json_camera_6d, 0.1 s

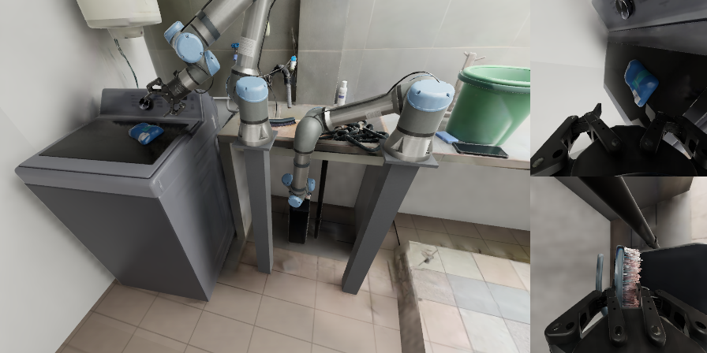R 258 127 1560, 41 36 84, -18 93 -31, 36. L -457 -286 886, -84 47 27, 52 57 63, 87. Camera 540, -4 -78 -62
{"right": {"position": [0.258, 0.127, 1.560], "rotation": [0.895, 0.030, -0.445, -0.184, 0.933, -0.309], "gripper": 0.036}, "left": {"position": [-0.457, -0.286, 0.886], "rotation": [-0.146, -0.671, 0.727, 0.524, 0.570, 0.633], "gripper": 0.087}}

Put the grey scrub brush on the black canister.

{"right": {"position": [0.258, 0.129, 1.561], "rotation": [0.895, 0.030, -0.446, -0.185, 0.933, -0.308], "gripper": 0.000}, "left": {"position": [-0.457, -0.286, 0.886], "rotation": [-0.146, -0.672, 0.726, 0.525, 0.570, 0.633], "gripper": 0.087}}
